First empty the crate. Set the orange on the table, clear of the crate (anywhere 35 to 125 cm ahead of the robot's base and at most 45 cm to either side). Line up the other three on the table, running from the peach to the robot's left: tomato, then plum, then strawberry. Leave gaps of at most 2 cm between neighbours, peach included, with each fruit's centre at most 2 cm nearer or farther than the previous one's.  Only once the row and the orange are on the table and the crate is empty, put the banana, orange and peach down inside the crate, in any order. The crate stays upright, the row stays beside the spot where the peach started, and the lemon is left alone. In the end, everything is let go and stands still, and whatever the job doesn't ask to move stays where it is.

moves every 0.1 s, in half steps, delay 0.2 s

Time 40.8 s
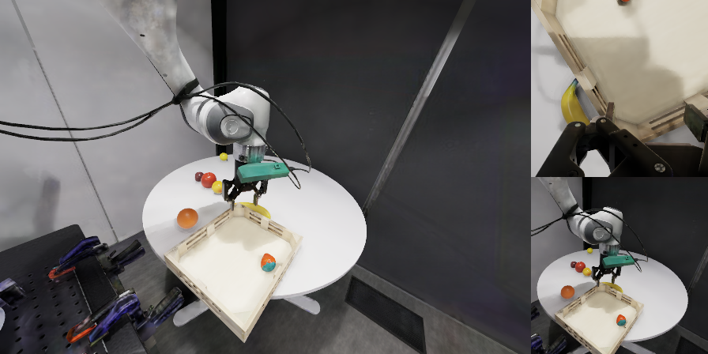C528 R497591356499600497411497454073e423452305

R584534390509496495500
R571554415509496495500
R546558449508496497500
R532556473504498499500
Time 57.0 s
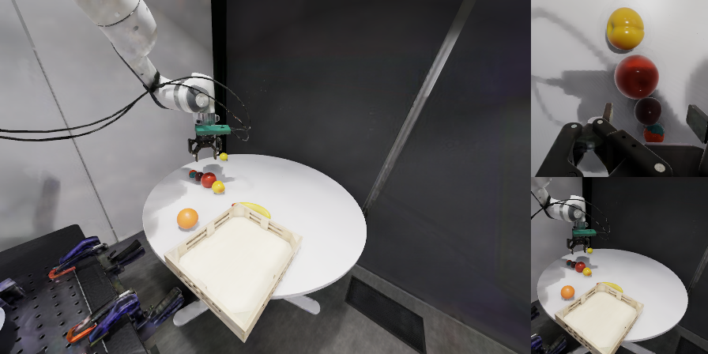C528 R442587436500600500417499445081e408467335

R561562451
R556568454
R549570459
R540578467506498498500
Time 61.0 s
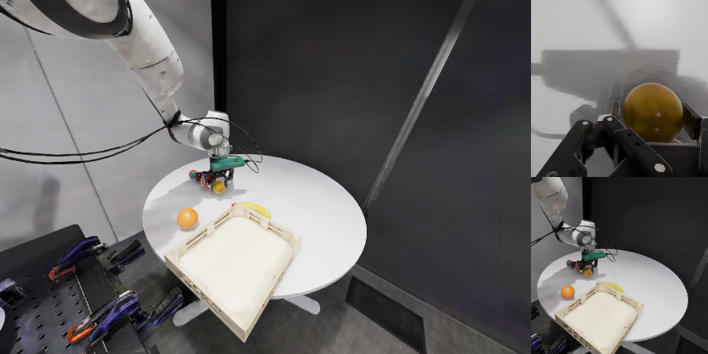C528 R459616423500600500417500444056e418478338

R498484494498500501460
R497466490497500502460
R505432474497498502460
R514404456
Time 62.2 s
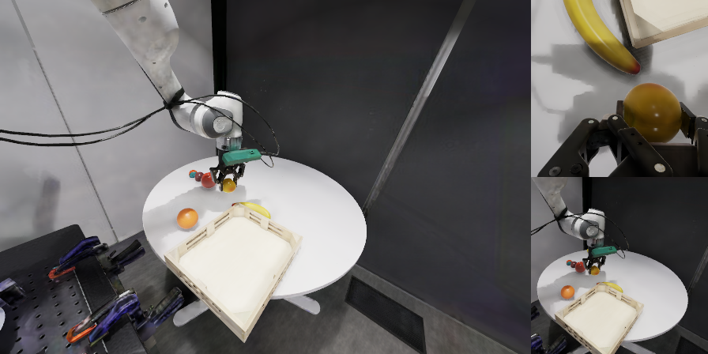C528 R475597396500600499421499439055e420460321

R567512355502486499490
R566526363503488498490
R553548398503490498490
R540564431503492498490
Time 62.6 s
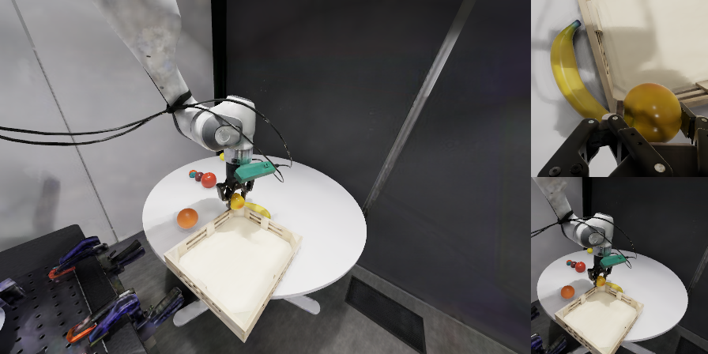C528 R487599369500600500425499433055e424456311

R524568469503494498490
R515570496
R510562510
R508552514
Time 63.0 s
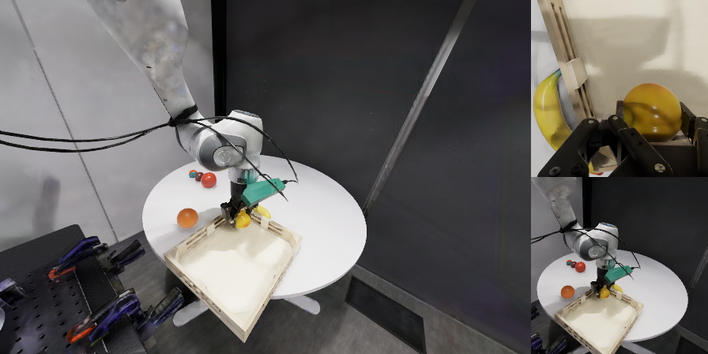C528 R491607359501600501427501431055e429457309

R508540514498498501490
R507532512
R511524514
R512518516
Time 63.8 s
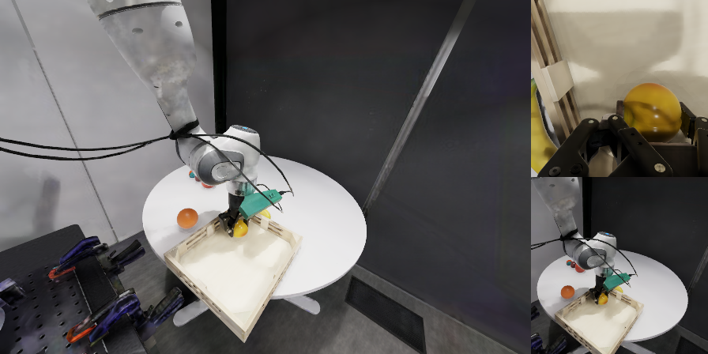C528 R490613358500600500427500431055e432461311

R510510510
R505506504
hold
R499502496
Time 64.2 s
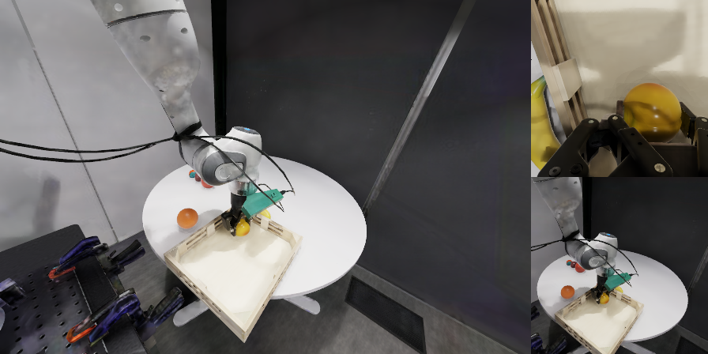C528 R492614360500600501428500431055e433462312

R498502494
R498502494
R498502494
R498502494
R496502495
R496502495500500503528
R496502495500500503528
R496500495500500503528
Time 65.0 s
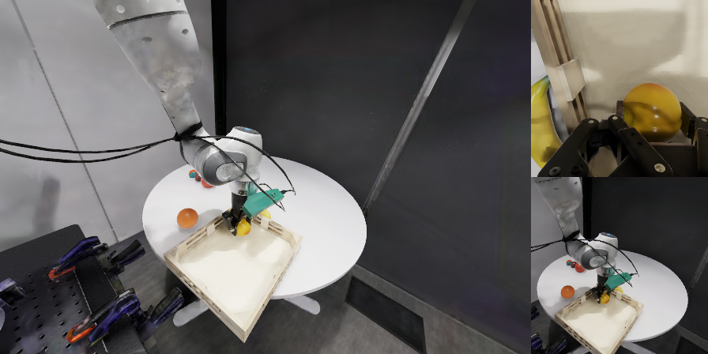C528 R492615360500600501428501431055e433463312

R498496497500502503522
R497474500500502503514
R496454501500500503506
R499414511
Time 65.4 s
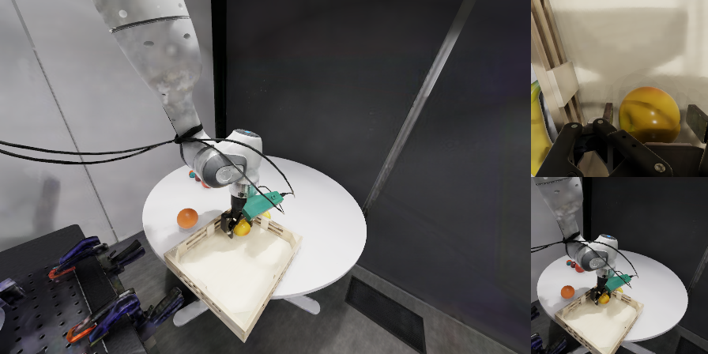C528 R492616359499600500428499431083e433463312

R504376522500496503500
R519360554500488500500
R532360581502480499500
R550398618503470498500
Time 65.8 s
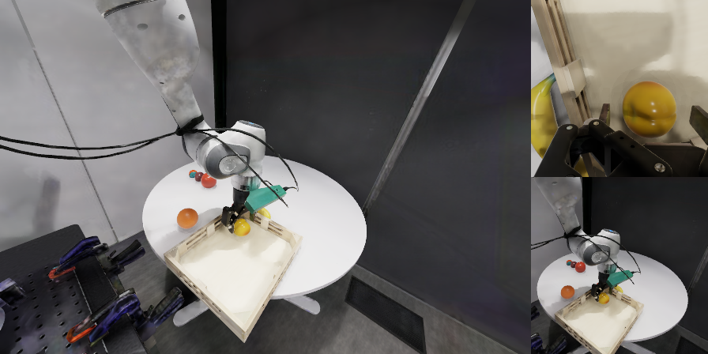C528 R493606361498600499429498430083e430460311

R566440644502462499500
R566494638500466497500
R566538628499470498500
R551564592497480500500
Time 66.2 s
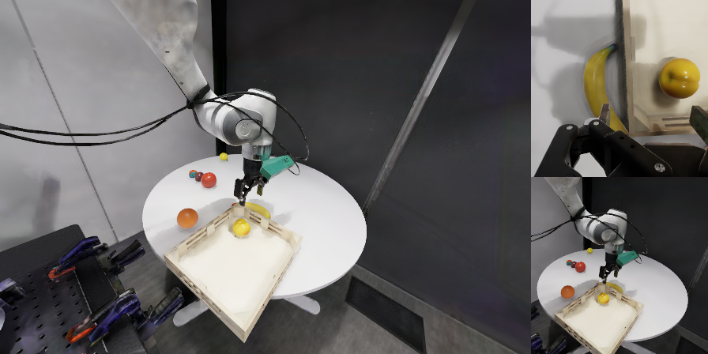C528 R499592376499600501439500421083e429458311

R538570562496488501500
R525548536497494500500
R517522522
R512500516
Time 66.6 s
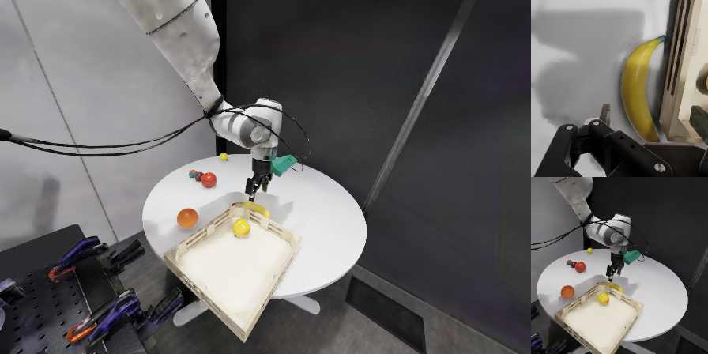C528 R505601389499600500447500415083e435469318

R510490513
R506488511
R502492509
R498496504
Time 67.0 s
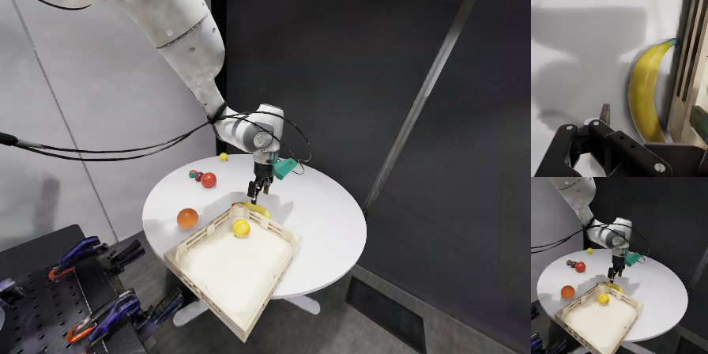C528 R507602390499600500448500415083e436472319

hold
hold
hold
hold
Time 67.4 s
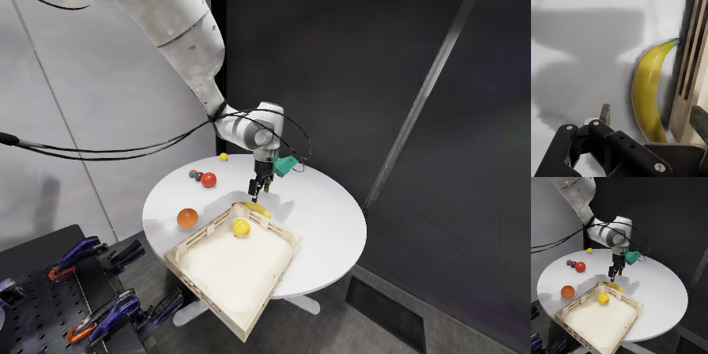C528 R507601391500600500449500414083e436472319

R508514501502502499480
R519526505503500498480
R522548506503500498481
R523564507505500496491
R523570507
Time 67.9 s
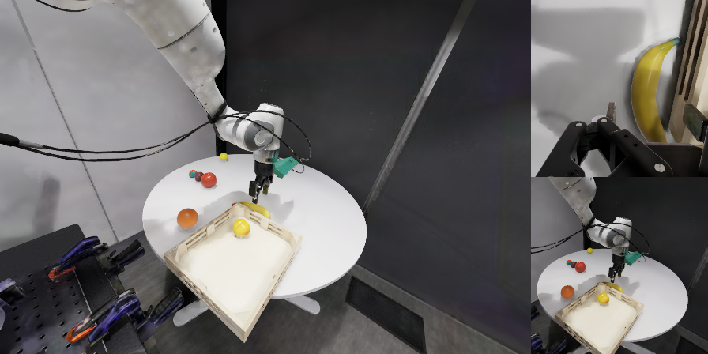C528 R507603391499600499449499414063e437474320

R520570507505500496500
R515558503
R511546501502500499500
R511528501
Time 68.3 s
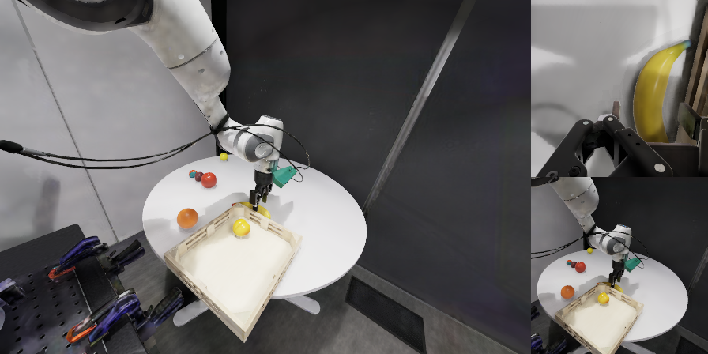C528 R507613390498600499448499414063e440479322

R515512503
R515504503
R515500503
R512500503
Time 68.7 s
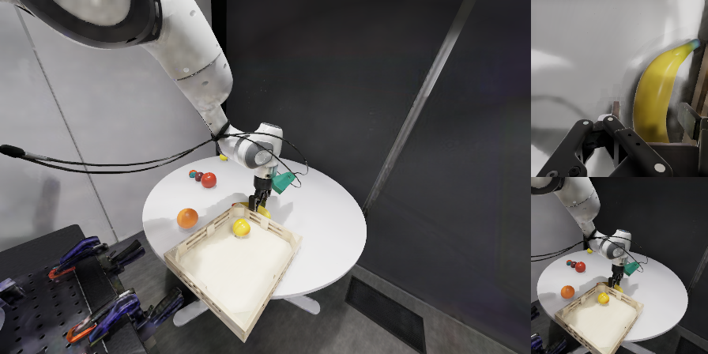C528 R507616390498600499448498414063e441481323

R511500501
R511502501
R508502501
R506502501
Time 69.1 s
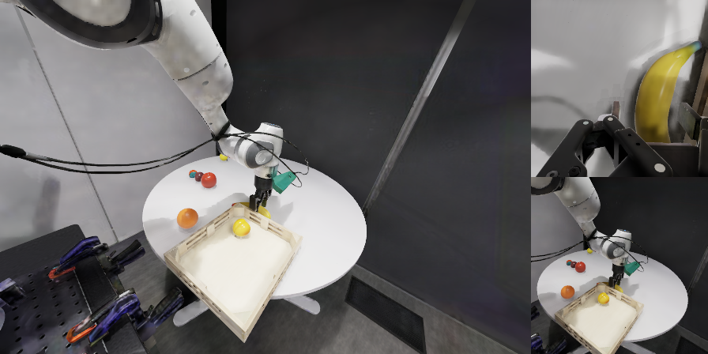C528 R508616390498600499448498414063e441481323

hold
hold
hold
hold
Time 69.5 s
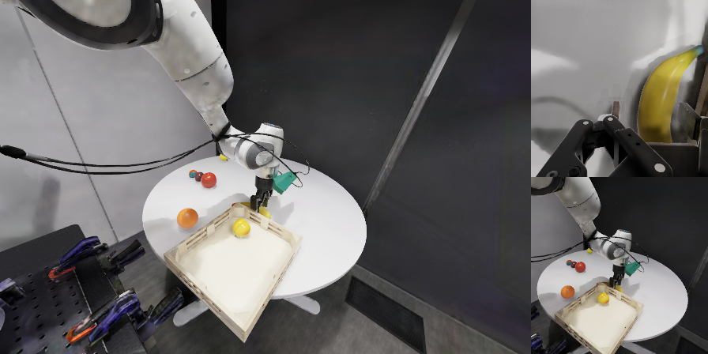C528 R509616390499600500448500415063e441482323

hold
R498500501500498500460
R498500501500498500460
R498502501500500500460
R498502501500500500460
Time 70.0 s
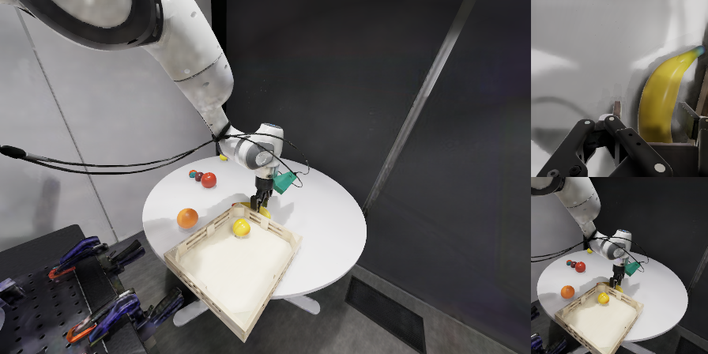C528 R509616390499600500448500414051e441482323

R498504501500500500460
R498504501500500500465
R495486496498500501467
R492470493497500502468
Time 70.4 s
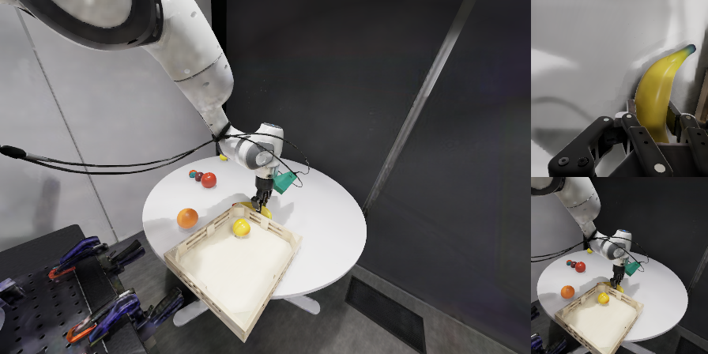C528 R509616391500600500449500414032e441482323

R492432493497500502468
R491394492
R487372483
R479366473496500505490
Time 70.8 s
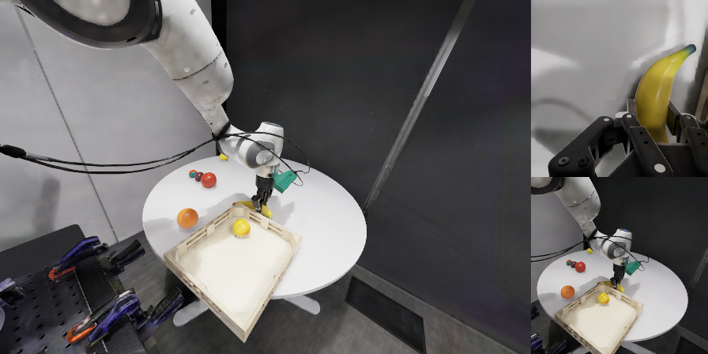C528 R510612391500600501449501414032e440479322

R466394440
R458424409498500504490
R444456369
R435474343
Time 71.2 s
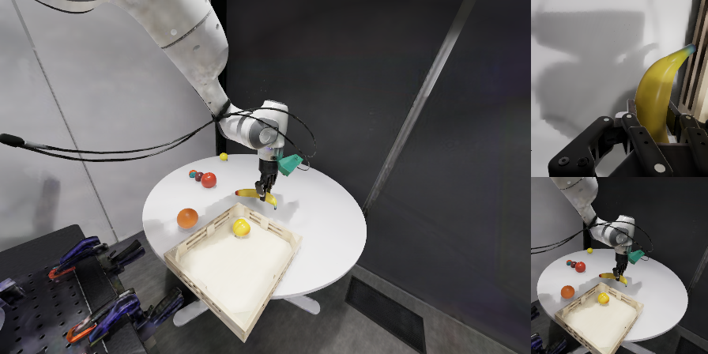C528 R511597388502600500449501414032e436470317

R431480329
R427480324
R426488325
R426494329
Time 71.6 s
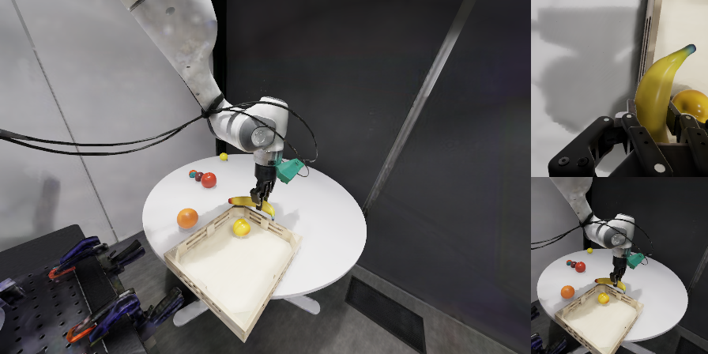C528 R507596366500600499449499414032e433460308

R434520352
R441542371504502499490
R454558414
R464566447
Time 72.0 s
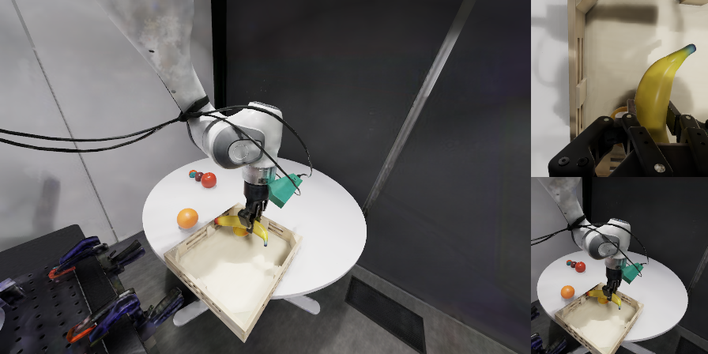C528 R500600344500600499450499414032e430454300

R476560476
R487556493
R494546499
R497536500
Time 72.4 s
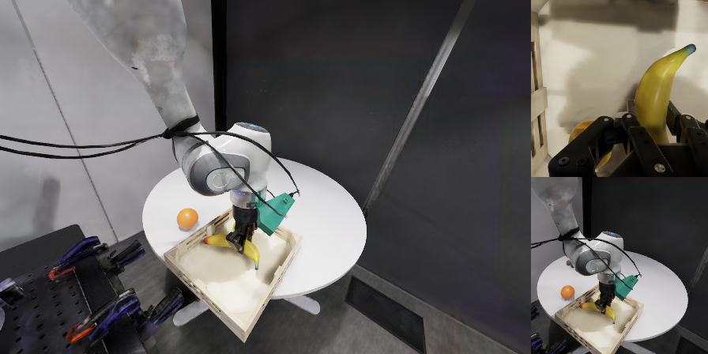C528 R496608337501600500450500414032e432455299

R498526497
R498520497500502503490
R500512497
R502508499
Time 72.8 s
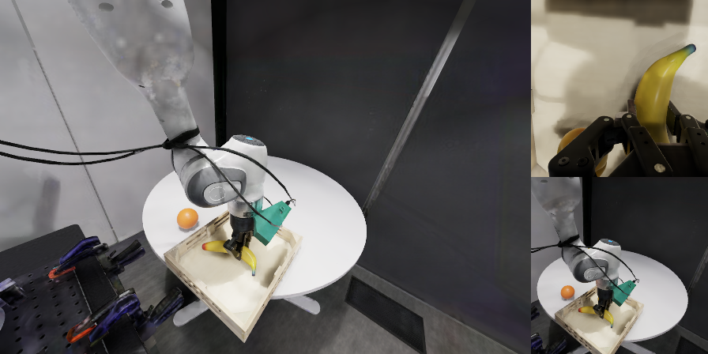C528 R495614336500600500450500414032e435458300

R503504500
R502502499
R502500499
hold
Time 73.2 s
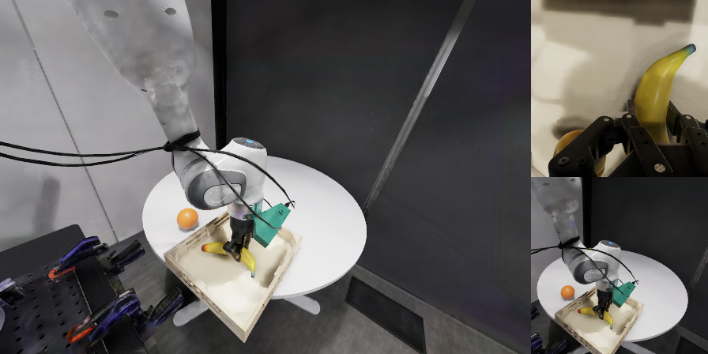C528 R495615336500600500450500414032e436459301

R502500499501502502540
R500500500500502503540
R500498500500502503540
R499498498498502501540
R493484498497500502536
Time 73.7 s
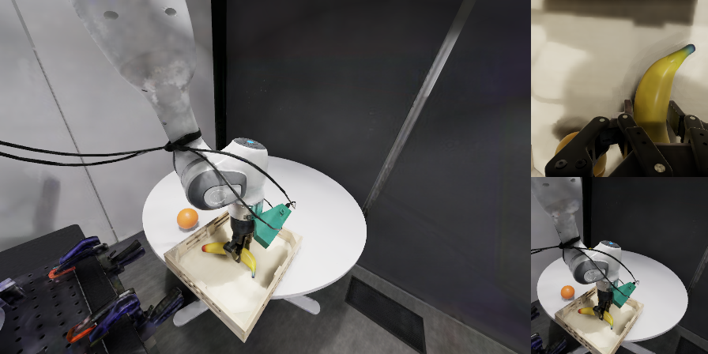C528 R495615336500600500449500414043e436459301

R488470494498500504528
R480434500498500504520
R472396506497500502512
R442370527
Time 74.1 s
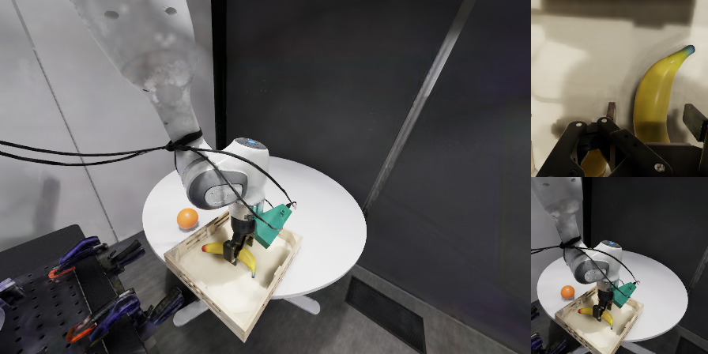C528 R495615336499600500449500414076e435458300

R412358543
R370376560500502500500
R341398569
R324432570
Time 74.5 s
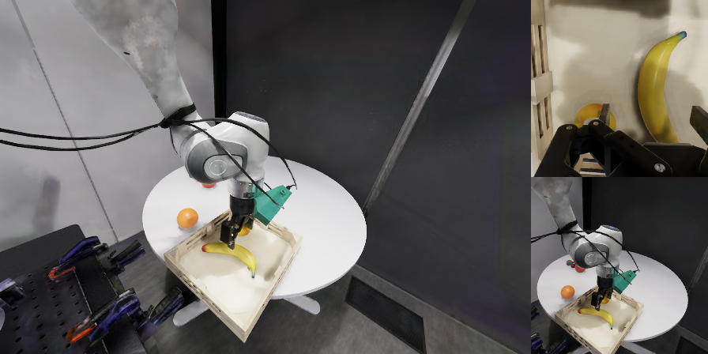C528 R490599343499600500450499413083e424450298

R319454569499506498500
R326480566499506498500
R335498564500506497500
R369518553502506496500
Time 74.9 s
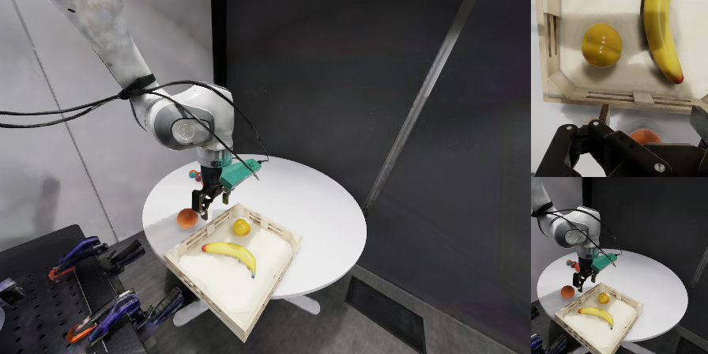C528 R468592356498600500450499413083e412444298

R399534543504506495500
R436540522501506494500
R463546508499504496500
R483534501
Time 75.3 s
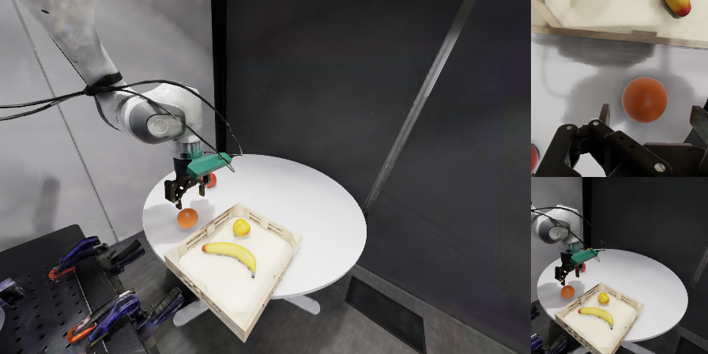C528 R447595366498600500449499414083e407443301

R496522498
R502510499
R504502499502502496500
R506500501502502493500
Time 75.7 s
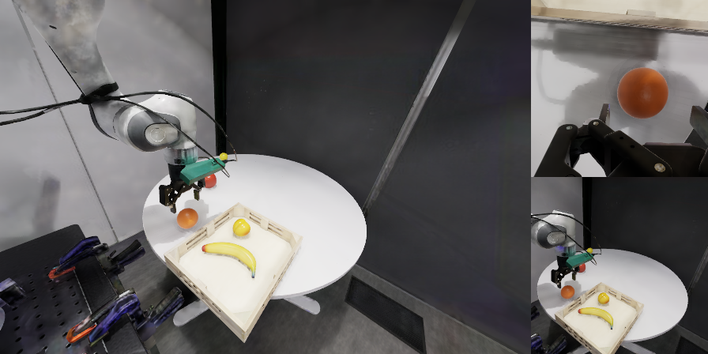C528 R444599366497600499449498414083e408445304

hold
hold
R496502495
R495500496
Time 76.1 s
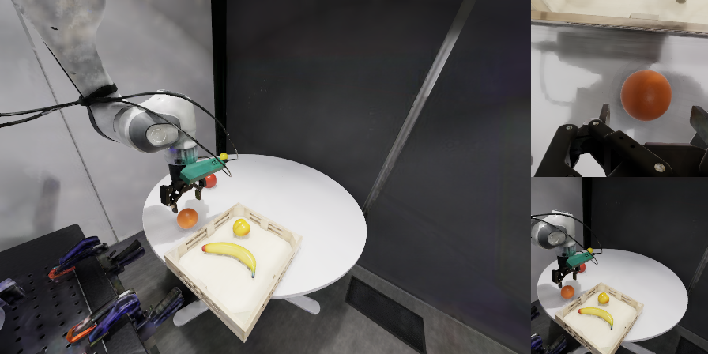C528 R445599366500600500448500415083e409445304

R496500498
hold
hold
hold
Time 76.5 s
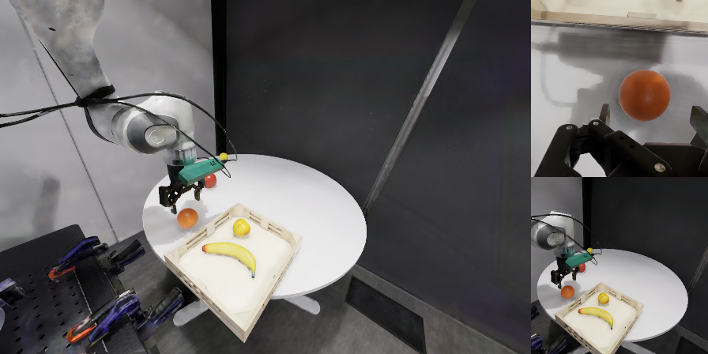C528 R444600366500600500448500415083e409445304

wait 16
R501512504503500500500
R503526510504500499500
R503550510
R502576509
R498584507
R499584508
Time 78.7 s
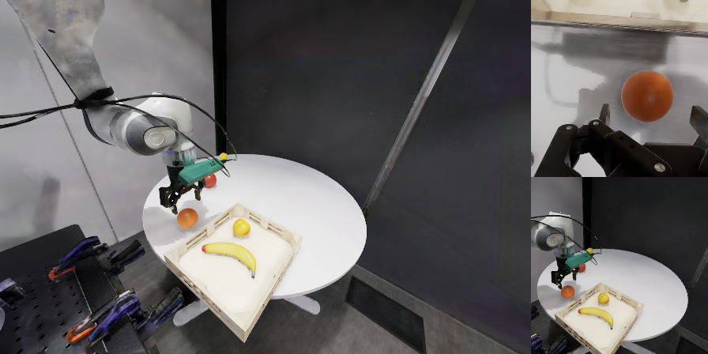C528 R445601367501600502448502414083e409445305

R500570510
R505556514
R505542509497502502500
R504532505
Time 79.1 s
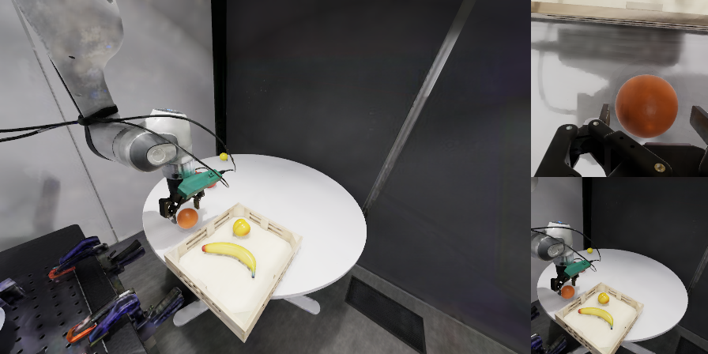C528 R444610366501600502449502414083e414450311

R504524505
R504520505
R503518508
R503518508
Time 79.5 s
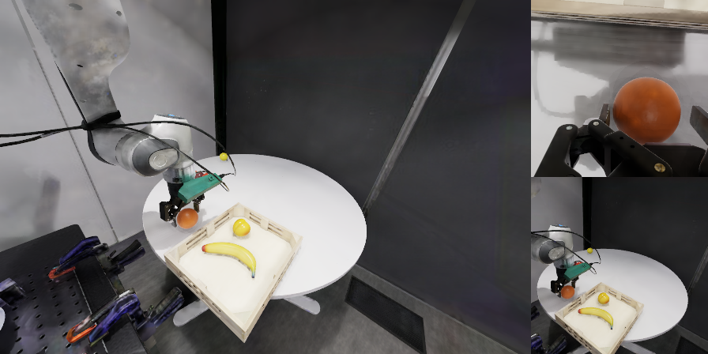C528 R443612365500600501448501414083e415451312

R503518508
R503518508
R506516508
R505514506
R504508505
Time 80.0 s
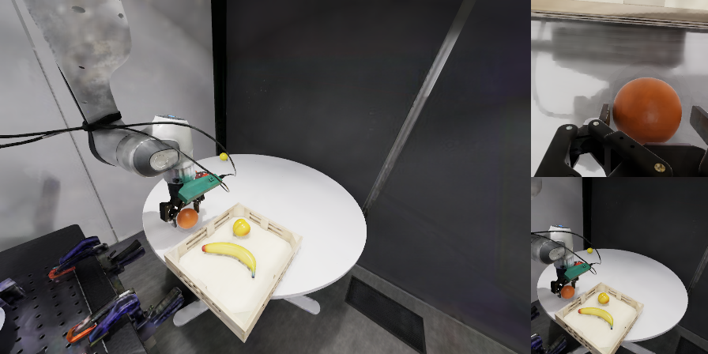C528 R443614365500600501448501415083e416452313

R502504503
hold
R500496500
R499494498
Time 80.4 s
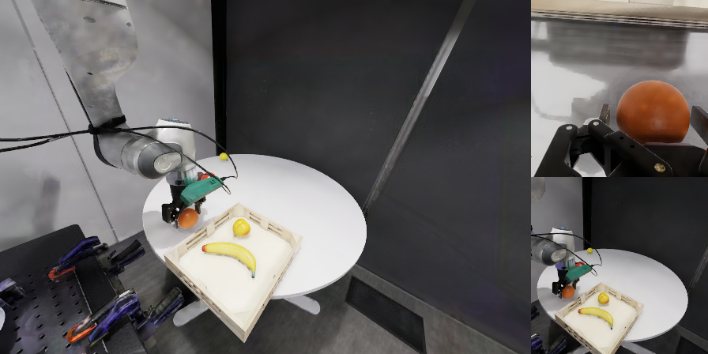C528 R444615366500600500448500415083e417453315

R499496498
R499496498
R499496498
R499496498
R499496498
R499496498
R499496498
R499496498
R499496498
R499496498
R498496497
R498496497
R498498497
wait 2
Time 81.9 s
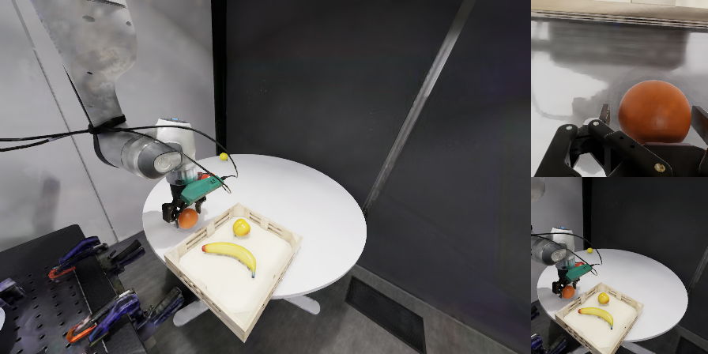C528 R444615366500600501448501415083e417453314

hold
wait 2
R500500500498500501460
R500502500498500501460
R500502500498500501460
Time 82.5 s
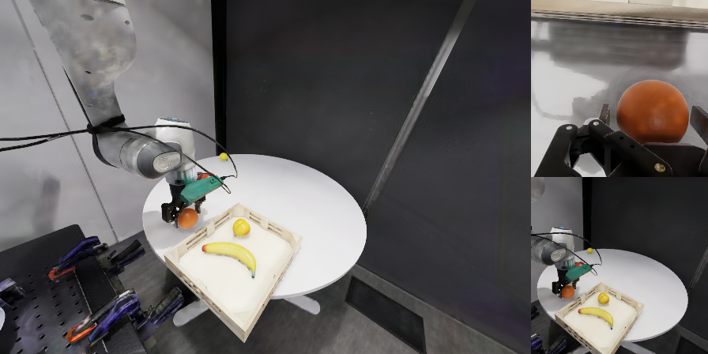C528 R444615366500600501448501415082e417453314

R500502500498500501460
R500504500498500501460
R500506500498500501460
R496488495497500502460
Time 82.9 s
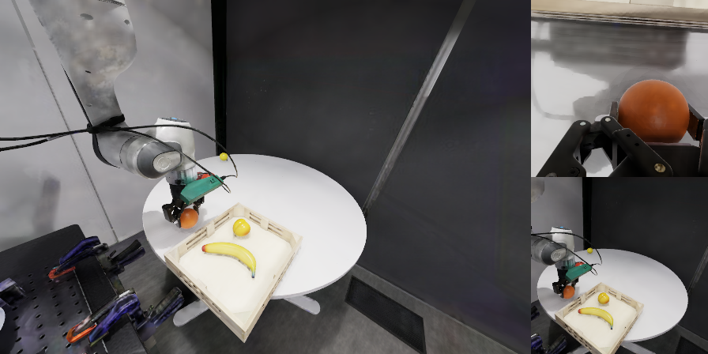C528 R444614366500600501448501415066e416453314

R494470492
R507434490
R523400487
R561386478
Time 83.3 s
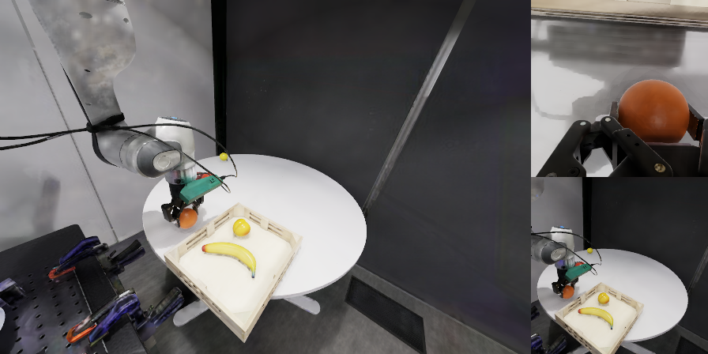C528 R443613366499600499448499415066e415451311

R590382466
R621408454
R642434451
R654466454
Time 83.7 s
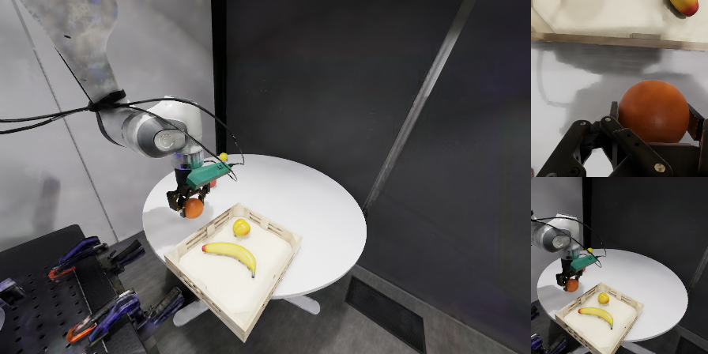C528 R452599364500600499447499415066e412446304

R658492456
R661512459502496503490
R662528464504496505490
R662540468504498505490
